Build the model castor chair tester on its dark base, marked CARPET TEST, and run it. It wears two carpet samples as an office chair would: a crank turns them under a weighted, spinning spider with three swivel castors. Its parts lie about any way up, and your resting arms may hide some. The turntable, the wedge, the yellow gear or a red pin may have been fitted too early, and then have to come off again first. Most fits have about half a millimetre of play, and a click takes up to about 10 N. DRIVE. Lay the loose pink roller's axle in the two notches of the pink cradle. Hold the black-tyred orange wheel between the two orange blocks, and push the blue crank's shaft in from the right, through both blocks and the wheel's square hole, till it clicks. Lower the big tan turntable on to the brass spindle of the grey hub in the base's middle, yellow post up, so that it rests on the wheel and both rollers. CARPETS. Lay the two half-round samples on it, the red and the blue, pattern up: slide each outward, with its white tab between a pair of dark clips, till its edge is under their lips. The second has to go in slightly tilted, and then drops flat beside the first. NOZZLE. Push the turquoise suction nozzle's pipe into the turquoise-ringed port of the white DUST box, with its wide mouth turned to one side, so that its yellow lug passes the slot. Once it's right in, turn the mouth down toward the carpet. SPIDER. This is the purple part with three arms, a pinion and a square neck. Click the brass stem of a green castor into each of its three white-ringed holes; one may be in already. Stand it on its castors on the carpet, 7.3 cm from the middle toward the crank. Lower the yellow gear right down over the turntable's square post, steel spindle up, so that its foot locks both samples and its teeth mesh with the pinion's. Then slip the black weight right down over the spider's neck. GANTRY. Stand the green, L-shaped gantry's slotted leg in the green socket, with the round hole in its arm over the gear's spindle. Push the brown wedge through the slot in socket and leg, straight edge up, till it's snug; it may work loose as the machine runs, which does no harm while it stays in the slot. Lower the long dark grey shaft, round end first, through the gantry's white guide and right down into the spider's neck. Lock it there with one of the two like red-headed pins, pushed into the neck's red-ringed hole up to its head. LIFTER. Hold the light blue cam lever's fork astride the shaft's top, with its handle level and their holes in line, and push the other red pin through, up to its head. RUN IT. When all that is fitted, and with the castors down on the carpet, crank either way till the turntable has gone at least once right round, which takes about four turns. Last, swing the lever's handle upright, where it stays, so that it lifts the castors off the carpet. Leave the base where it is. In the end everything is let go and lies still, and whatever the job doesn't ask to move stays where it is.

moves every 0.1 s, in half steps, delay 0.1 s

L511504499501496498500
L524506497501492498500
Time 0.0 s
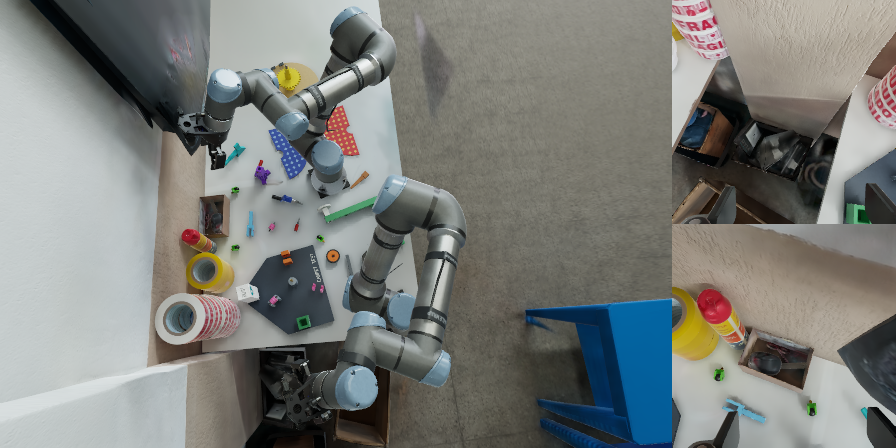C574 R405756371459589480456500590088 L482755207456588483457496590088

L535510496501490496500
L544512495501488496500
L545512495501486496500
L548514494501486496500
L548514494501486496500
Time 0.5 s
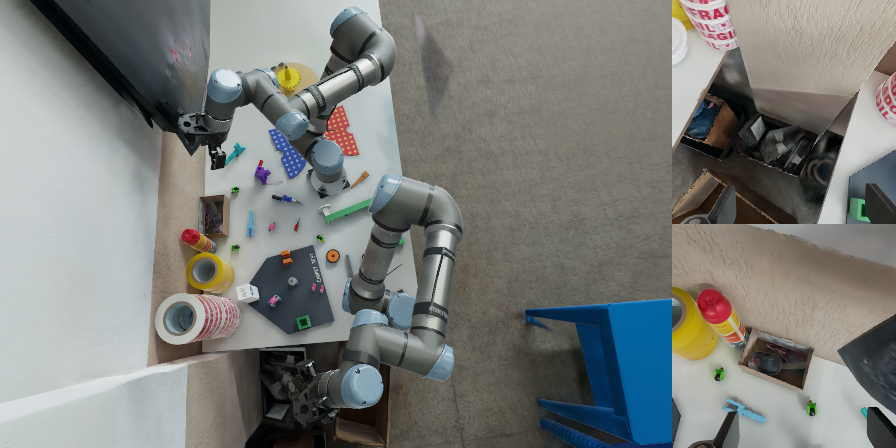C574 R405756371459589480456500590088 L487756206458589481452496588088

L547514496504486495500
R506510502504498499460 L547514496504486495500
R511520504507496498460 L547514496504486495500
R517530505509494497460 L547514496504486495500
R522536505511492497490 L547514496501486496500
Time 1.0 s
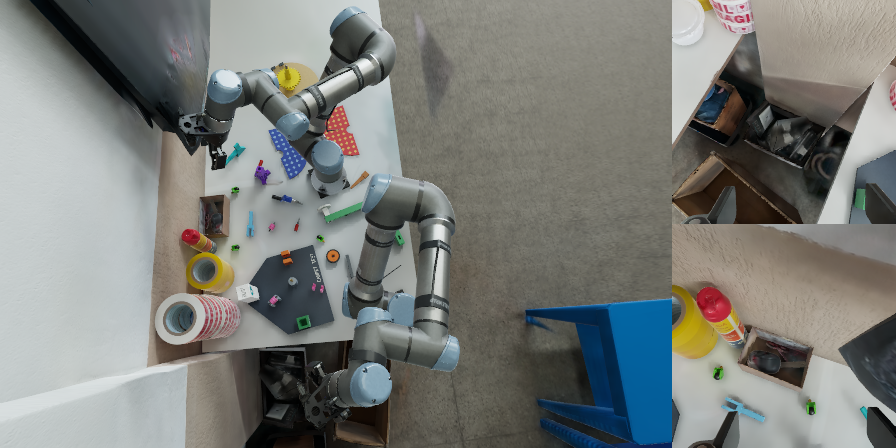C574 R406757371459589480456500590088 L494758205462590479446496584088

R523540505514492496460 L550514495501486496500
R525542506514492496476 L550514495501486496500
R525542506516492497491 L550514495503486497500
R523542507514492496492 L547512496503486497500
R523540505514492496495 L547512496504486495500
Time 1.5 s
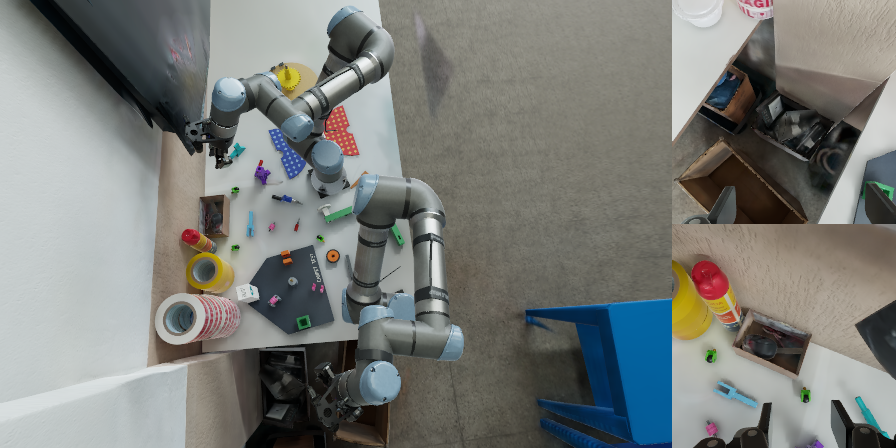C574 R409763372462591485452494587042 L502760204465591477440497580088

R524538503514492496500 L547512496504486495500
R525538501514492496500 L547514496504486495500
R525538500514492496500 L547514496504486495500
R525538500514492494500 L547514496503486497500
R526538498514492494500 L549514497503486497500
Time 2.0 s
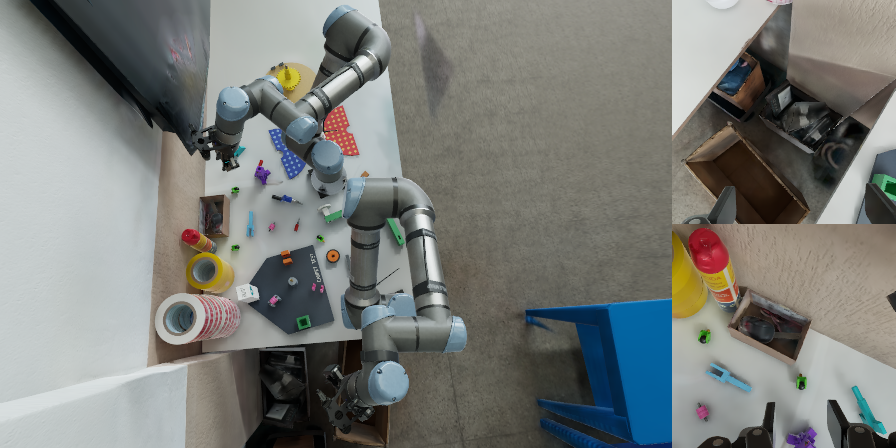C574 R413768372464593489448489585040 L508762204469592477434497575088

R526538498514492494500 L550514495503486497500
R525536500514492494500 L547514496503486497500
R524536497513492493500 L547514496503486497500
R524534497513492493500 L547514496503486497500
R525534495513492493500 L547514496503486497500
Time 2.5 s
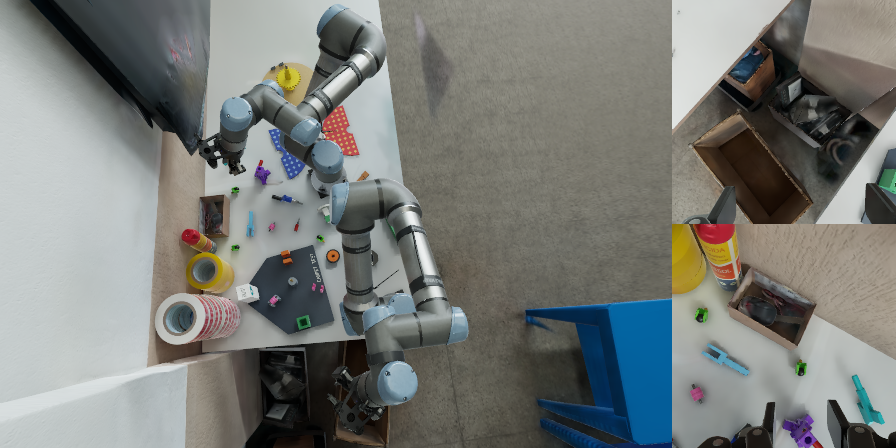C574 R417774372467594495444485582040 L516764203473593476428497570088

R525534493513492493500 L547514496504486495500
R525534493514492494500 L547514496504486495500
R525534493514492494500 L547514496504486495500
R525534493514492494500 L549514497503486497500
R525534493513492493500 L547512496503486497500
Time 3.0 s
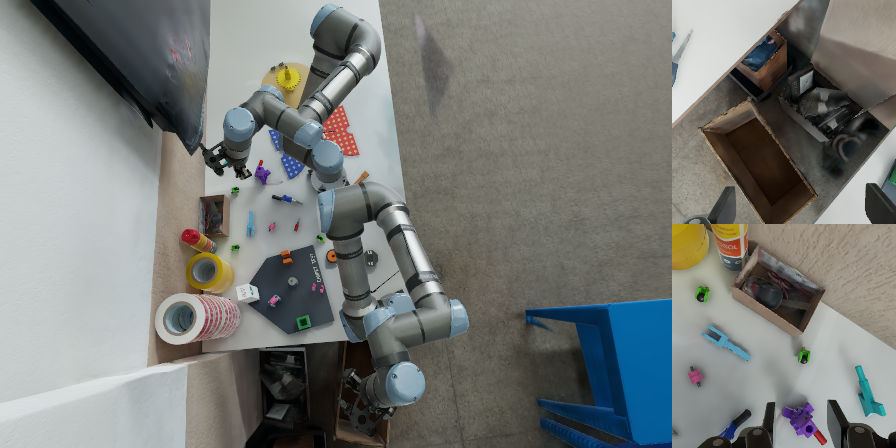C574 R420779371471596500440481578040 L523766202476594476423498564088

R524532491513492493500 L547512496503486497500
R524532489513492493500 L547512496503486497500
R523532488513492492500 L547514496503486497500
R523532486513492492500 L547514496503486497500
R523532486513492492500 L547514496503486497500
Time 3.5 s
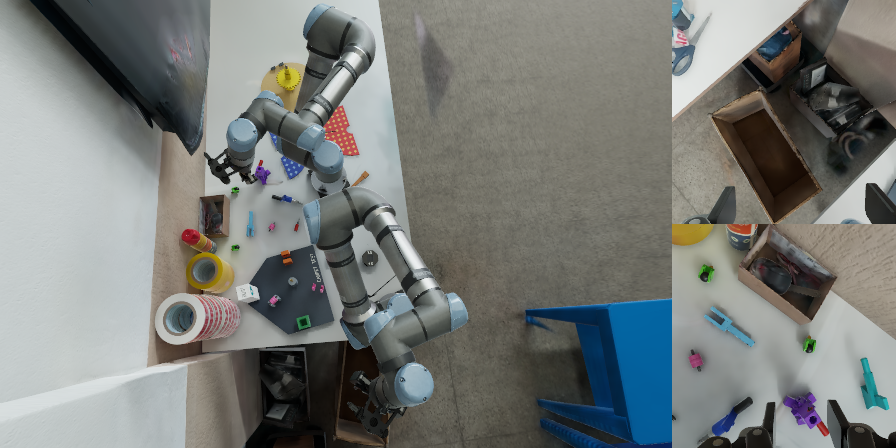C574 R424783370473596505437479574040 L529768202480595475419498559088

R525532487513492492500 L547514496505486497500
R525532487513492492500 L549514497505486497500
R523532486513492492500 L547512496505486497500
R523530486513492492500 L547512496505486497500
R522530484513492492500 L547512496503486497500
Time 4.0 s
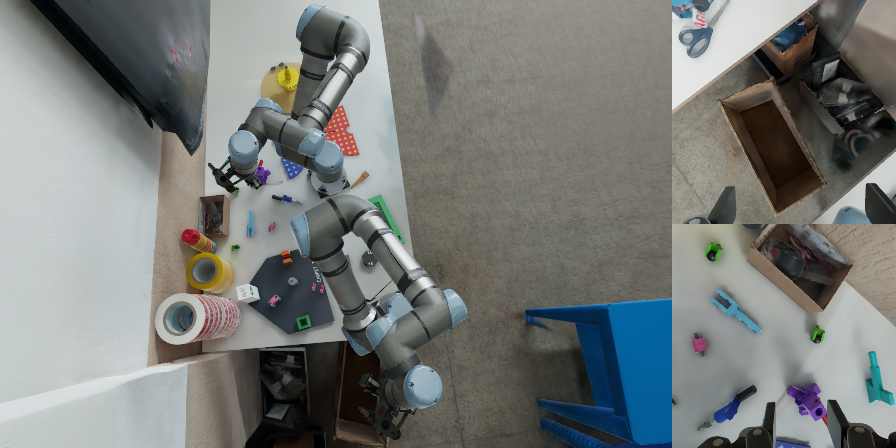C574 R427788367478597511432477570040 L537770201483596476415498552088

R522530484513492492500 L547514496503486497500
R522530484511492491500 L547514496503486497500
R522530482511492491500 L547514496505486497500
R522530482512492489500 L547514496505486497500
R522530482514492490500 L549514497505486497500
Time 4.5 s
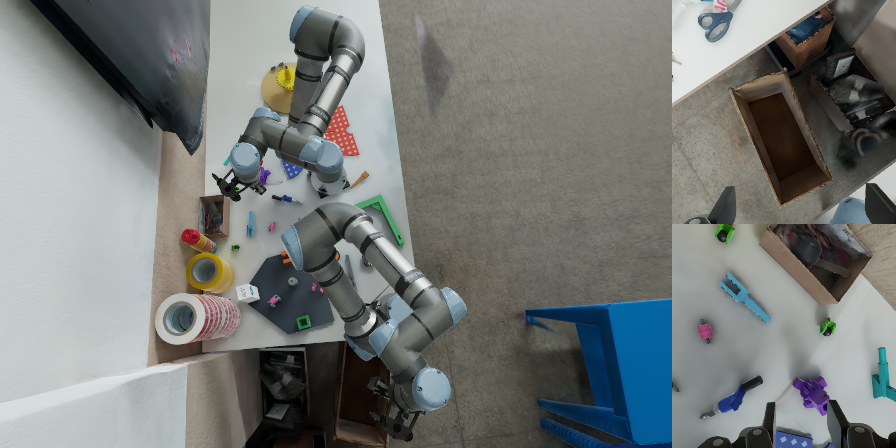C574 R431792365481597516428475565040 L544772200486596477411499546088

R522528484513492492500 L547514496505486497500
R520528483513492492500 L547514496505486497500
R521528481511492491500 L547514496505486497500
R519528481511492491500 L547512496505486497500
R519528479512492489500 L549514497505486497500
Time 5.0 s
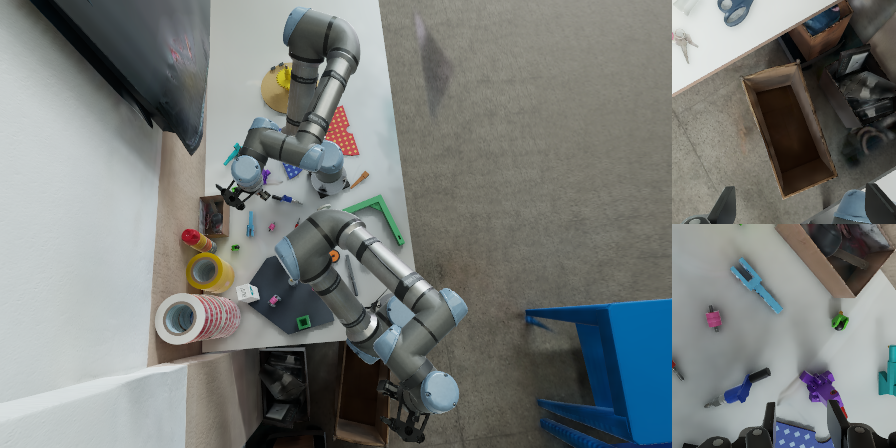C574 R433796363485597521425475561040 L551774200489597478408499540088

R519530479512492489500 L549514497504486499500
R519530479512492489500 L550514495504486499500
R519528479512492489500 L550514495504486499500
R517528480511492491500 L548512494505488497500
R517528480511492491500 L547512496505488497500
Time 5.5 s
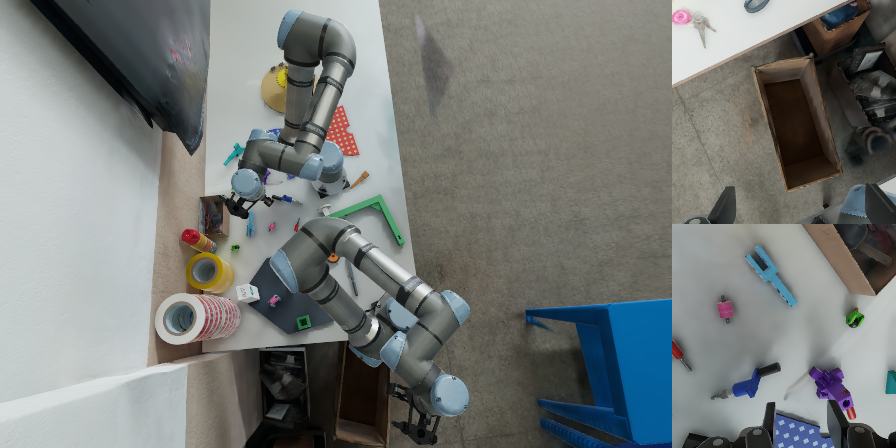C574 R436801359489596527421476556040 L559776199492598480405499532088

R515528479511492491500 L547512496505488497500
R515528478512492489500 L547514496505486497500
R515528478512492489500 L550514495504486499500
R514528477512492489500 L550514495504486499500
R514526475512492489500 L550514495504486499500
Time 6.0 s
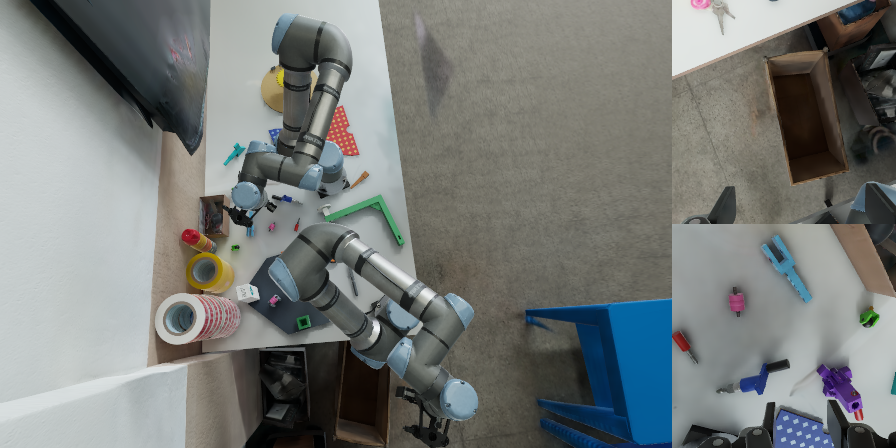C574 R439805356493594532418476552040 L566778198494598482403499526088

R514526475512492489500 L550514495504486499500
R514526475511492491500 L547514496504486499500
R512526474509492490500 L547514496504486499500
R510526476509492490500 L547514496504486499500
R510528476509492490500 L547512496504486499500
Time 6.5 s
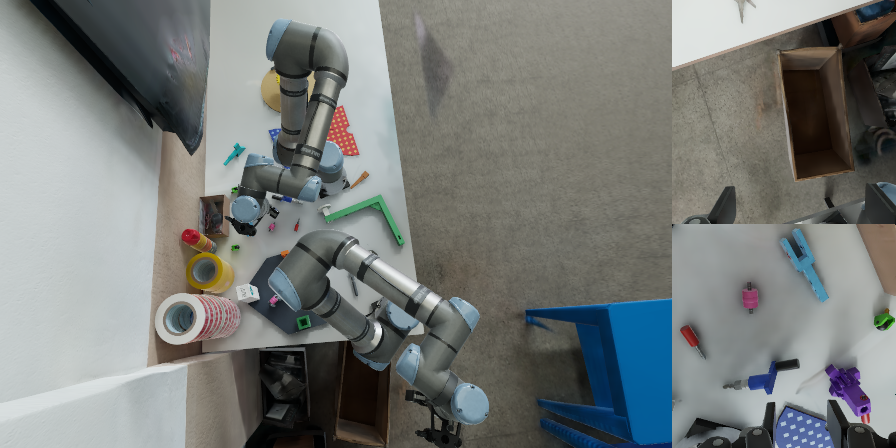C574 R440809353496593537415478547040 L572779197496598483402499520088

R508528475510492488500 L549512497505486497500
R508528473512492489500 L549514497505486497500
R508528473512492489500 L550514495505486497500
R508528473512492489500 L550514495506486500500
R508528475509492490500 L547514496506486500500
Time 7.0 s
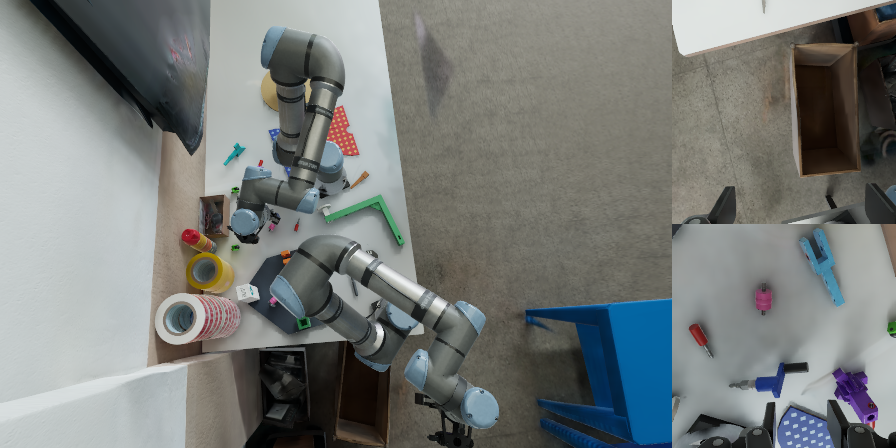C574 R442813349500590543411480542040 L580781197498599486401500512088

R508528475509492490500 L547514496506486500500
R506530475509492490500 L547512496504486499500
R504530474510492488500 L547512496504486499500
R504532474512492489500 L547512496504486499500
R501532475512492489500 L549514497504486499500
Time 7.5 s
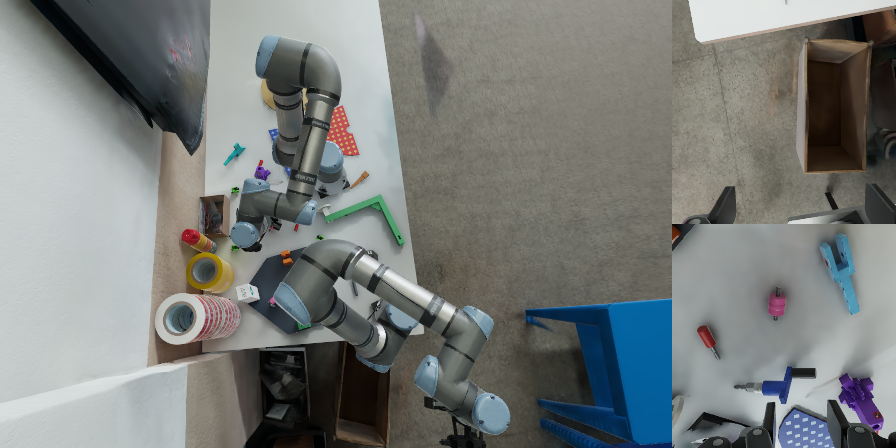C574 R443817346502588547409482538040 L586783196499599488400500506088

R501532475512494489500 L550514495504486499500
R501532475512494489500 L550514495506486500500
R501532475510494488500 L547514496506486500500
R501532475510494488500 L547514496506486500500
R499534477510494488500 L547512496504486499500
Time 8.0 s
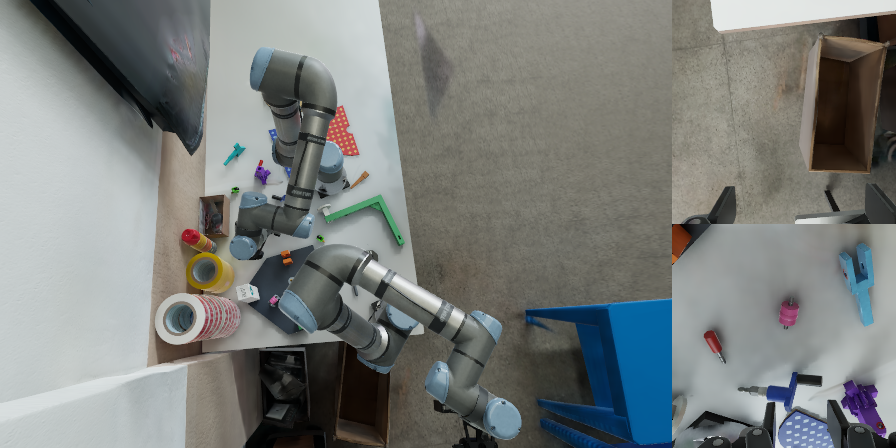C574 R443822342506585553407485533040 L593785196500600491400500498088

R497536476510492488500 L549512497504486501500
R495536477510492488500 L550512495504486501500
R495536477510492488500 L550512495504486501500
R493536477512494489500 L550512495504486499500
R493536477512494489500 L550510495504488499500
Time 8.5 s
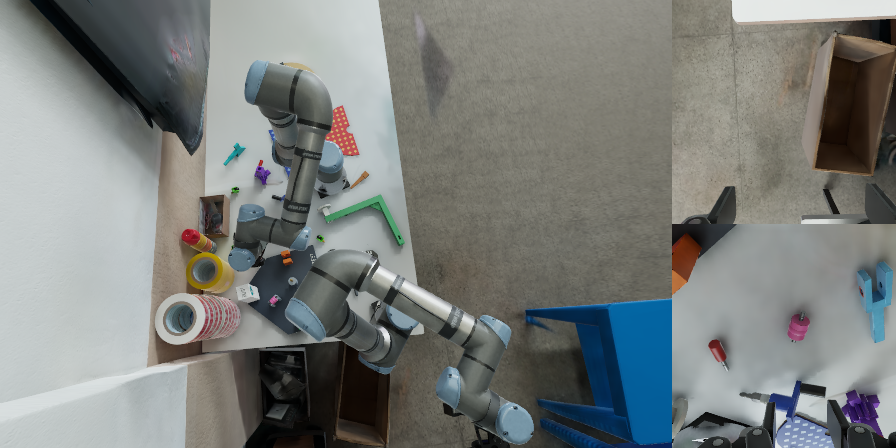C574 R443828339509581558405490529040 L601788195500600493400499491088

R495536477511494491500 L547510496504488499500
R492536479509494490500 L545510495504488499500
R491534481509494490500 L543510497504488499500
R491532482507496492500 L539508497504490501500
R490528484507496492500 L537508497504490501500
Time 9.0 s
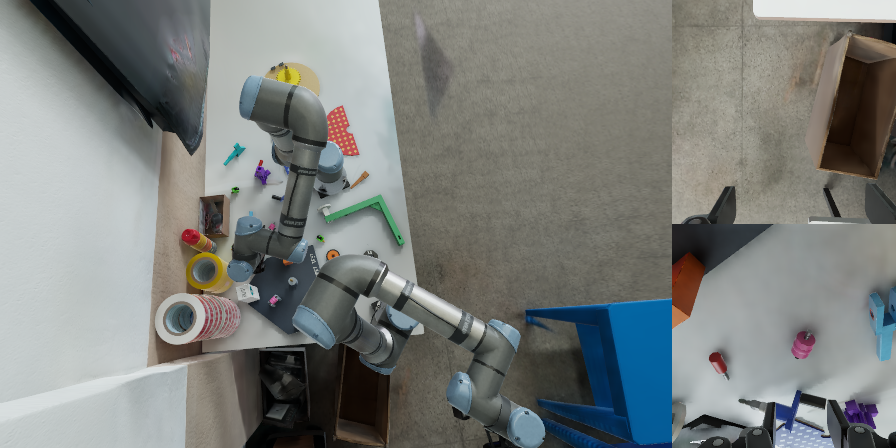C574 R442833336511577562403493525040 L608789194501600496401500484088

R492526487506496494500 L532506498504492501500
R491524489506496494500 L530506497502492501500
R493522489506498495500 L526506498502492501500
R492520491506498495500 L524504497503494499500
R492518491506498495500 L521504498503494499500
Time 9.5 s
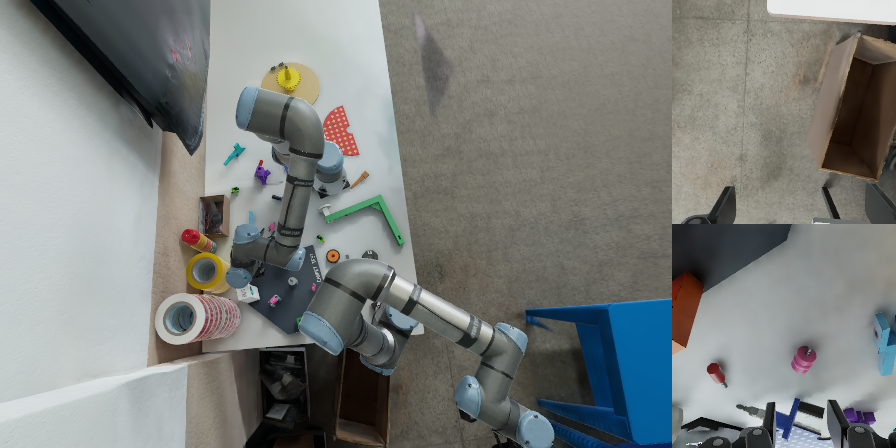C574 R440837334512575565403496523040 L612790194500600497402499480088

R494516494504498495500 L520504498503494499500
R494514494 L517504499
R495512494503498497500 L517502499
R495510494 L515502498502496501500
R495510494 L515502498
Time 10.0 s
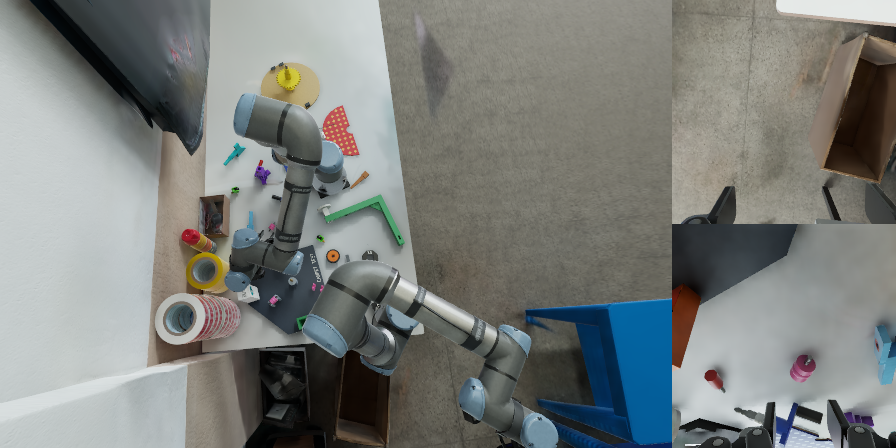C574 R440839333513573567403497522040 L614791194500600498403500478088

R495510494503498497500 L513502498
R495508496 L513502500
R495508496 L511500499500496500500
R497508497 L511500499
R497508497 L511500499
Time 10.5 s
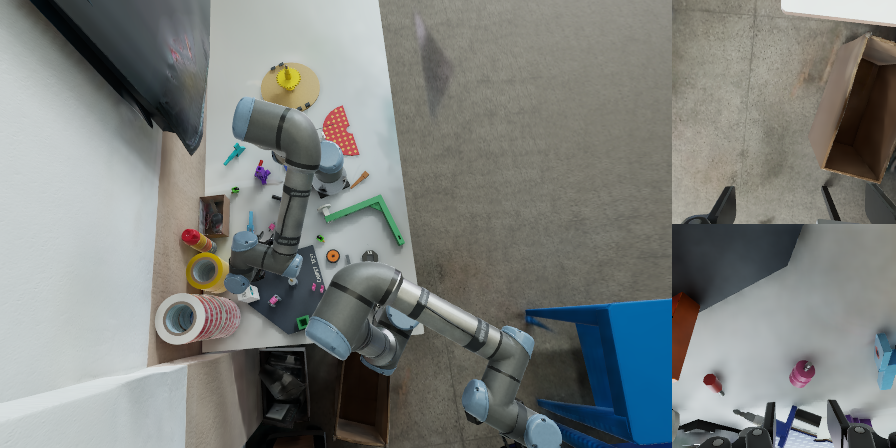C574 R439840332513572568402498521040 L616792193500600499403500476088

R497508497503498499500 L511500499
R495508496 L511502499500496500500
R495508496 L511502499
R497508497 L509502499
R497506497503500499500 L509500499
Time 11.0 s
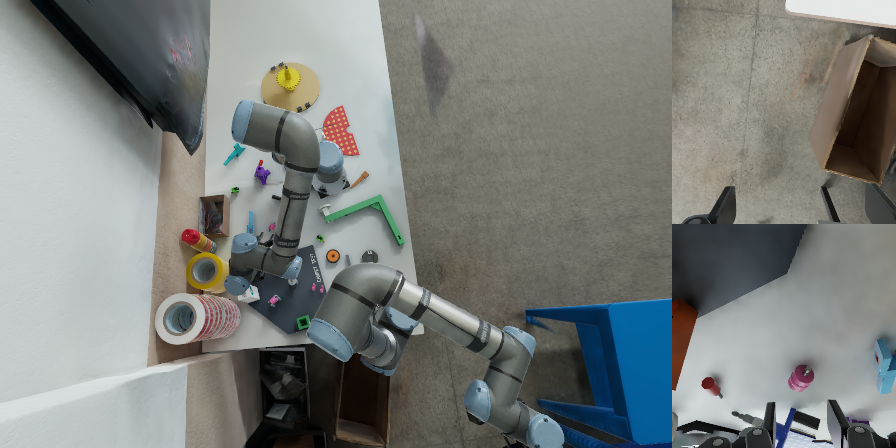C574 R439842332513572569402499521040 L618792193500600499403500475088

R497506497 L509500499502498501500
R497504497 L507500498
R499504497 L506500500
hold
hold
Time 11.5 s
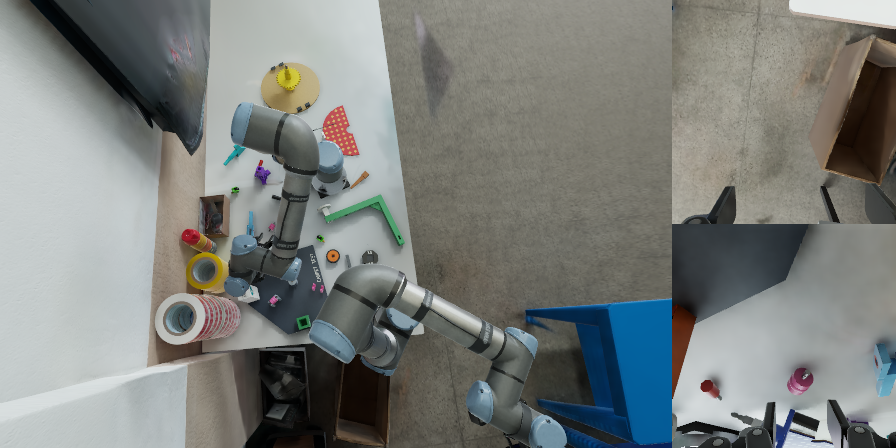C574 R438842331514571569402499521040 L619792193500600500404500474088

hold
hold
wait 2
R498490508498498499500 L493498489500504500474
R496480513494498498500 L488498479500508500474
R496472520492498500500 L482496469500510500474
